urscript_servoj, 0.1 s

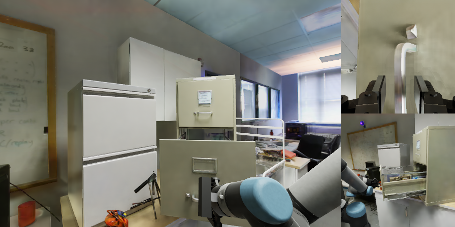R joints -159 -104 155 -193 -126 -51, 342 119 228, 81 -32 -50, 35 -42 84, 27. Camera -12 517 529, 81 -58 1, -58 -81 -2
servoj([-2.7796, -1.8229, 2.7069, -3.3615, -2.1923, -0.8843])
rq_move(174)

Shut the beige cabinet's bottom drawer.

servoj([-2.7852, -1.8182, 2.7099, -3.3710, -2.1884, -0.8885])
rq_move(195)
